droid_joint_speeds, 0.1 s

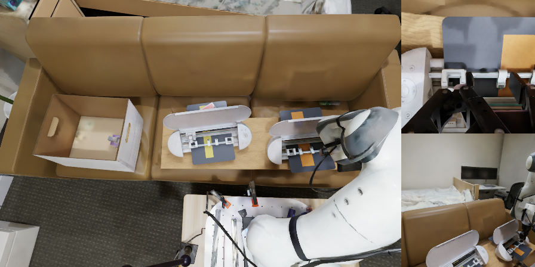R joints -35 47 -5 -127 30 172 -74, 341 -359 184, 0 0 -100, -10 100 0, 50. Camera 155 203 1242, 26 4 -96, 0 -100 -4

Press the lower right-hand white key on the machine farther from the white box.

[0.00, 0.00, 0.01, 0.00, -0.01, 0.00, 0.01, 0.44]
